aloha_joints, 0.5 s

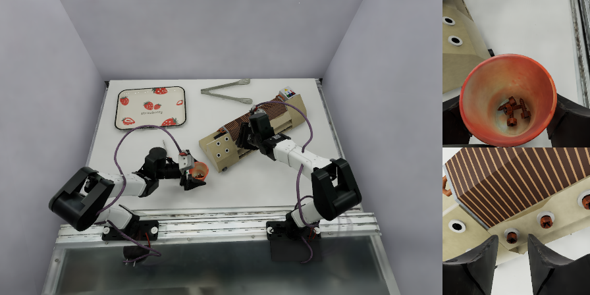R joints 27 84 50 -10 0 28, 336 -115 101, 63 32 -70, 10 -94 -33, 34. L joints -32 79 15 42 48 16, 196 43 87, 14 -96 -23, -99 -15 1, 66. Camera -189 -6 958, 50 -3 -86, -1 -100 3
[-0.555, 1.374, 0.270, 0.740, 0.833, 0.271, 0.75, 0.476, 1.470, 0.877, -0.175, 0.007, 0.491, 0.39]

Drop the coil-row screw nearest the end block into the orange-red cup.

[-0.555, 1.374, 0.270, 0.740, 0.833, 0.271, 0.46, 0.477, 1.470, 0.871, -0.175, 0.008, 0.491, 0.39]
